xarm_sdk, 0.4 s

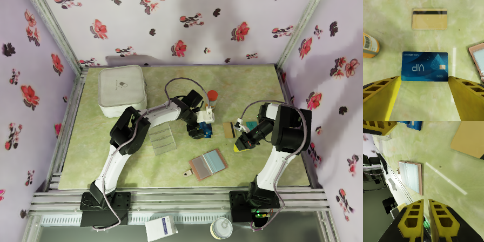R 212 -258 48, -32 65 -69, 29 -63 -72, 6. L 337 -100 37, 5 -50 -86, -100 -7 -1, 84. Camera -170 0 972, 50 -1 -87, -1 -100 0
right.set_servo_cartesian([211.7, -257.7, 48.1, -133.7, 0.9, 25.7])
right.set_gripper_position(54)
left.set_servo_cartesian([336.7, -100.2, 37.5, -179.3, -30.4, -86.2])
left.set_gripper_position(770)

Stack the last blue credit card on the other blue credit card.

right.set_servo_cartesian([214.8, -250.6, 63.1, -130.4, 0.3, 24.5])
right.set_gripper_position(0)
left.set_servo_cartesian([332.2, -97.9, 30.2, -180.5, -30.1, -86.4])
left.set_gripper_position(741)
